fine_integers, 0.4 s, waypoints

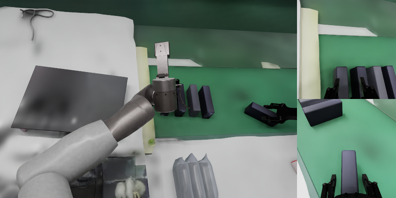R 473 -434 12, 41 63 -66, 83 -55 0, 56. L 576 6 88, 65 -33 -68, -13 -94 33, 42. Camera 149 197 682, 50 -15 -85, -8 -99 13
47339,-43445,1171,-22476,-12052,-10142,5588,57614,615,8818,25960,6,10082,4242

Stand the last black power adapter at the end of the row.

47252,-43567,1183,-22479,-12168,-10069,5642,56286,1749,9850,23383,1271,8939,4181
